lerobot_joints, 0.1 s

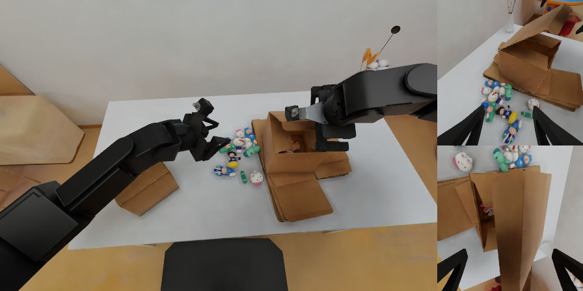R joints -65 53 88 -111 -42 23 70, 503 -220 277, 34 -3 -94, 94 -1 34, 100. L joints 18 -29 -43 102 37 -17 -34, 500 20 245, 43 -77 -47, -87 -50 3, 59. Torso joints 14. Base. Camera 220 24 672, 50 0 -87, 0 -100 0
{"right_j1.pos": -65.4, "right_j2.pos": 53.0, "right_j3.pos": 88.3, "right_j4.pos": -111.4, "right_j5.pos": -42.2, "right_j6.pos": 22.6, "right_j7.pos": 69.7, "right_grip.pos": 100, "left_j1.pos": 17.9, "left_j2.pos": -29.2, "left_j3.pos": -42.6, "left_j4.pos": 102.2, "left_j5.pos": 36.7, "left_j6.pos": -16.8, "left_j7.pos": -33.6, "left_grip.pos": 59, "t1.pos": 13.6, "forward.pos": 0.0, "left.pos": 0.0, "turn_left.pos": 0.0}

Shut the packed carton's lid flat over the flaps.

{"right_j1.pos": -59.8, "right_j2.pos": 54.2, "right_j3.pos": 89.4, "right_j4.pos": -115.1, "right_j5.pos": -33.2, "right_j6.pos": 17.0, "right_j7.pos": 67.4, "right_grip.pos": 100, "left_j1.pos": 17.9, "left_j2.pos": -29.2, "left_j3.pos": -42.6, "left_j4.pos": 102.2, "left_j5.pos": 36.7, "left_j6.pos": -16.8, "left_j7.pos": -33.6, "left_grip.pos": 60, "t1.pos": 13.6, "forward.pos": 0.0, "left.pos": 0.0, "turn_left.pos": 0.0}
